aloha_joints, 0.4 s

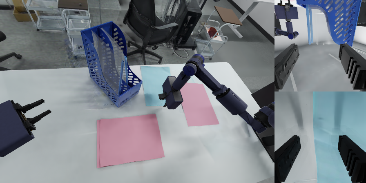R joints -25 48 55 -101 51 102 -45, 548 -391 36, 1 0 -100, 98 -19 1, 40. L joints 46 80 -72 -101 -85 46 -114, 551 157 204, 44 -90 -1, 90 44 0, 44. Base. Head -20 60. Camera 291 -22 671, 46 -30 -83, -29 -94 18
[0.807, 1.393, -1.251, -1.768, -1.492, 0.808, -1.991, 0.53, -0.438, 0.841, 0.958, -1.763, 0.887, 1.772, -0.784, 0.49, 0.000, 0.000, 0.000, -0.345, 1.046]

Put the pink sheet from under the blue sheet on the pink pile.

[0.807, 1.393, -1.251, -1.768, -1.492, 0.808, -1.991, 0.53, -0.492, 0.672, 1.022, -1.907, 1.015, 1.776, -0.767, 0.49, 0.000, 0.000, 0.003, -0.343, 1.046]
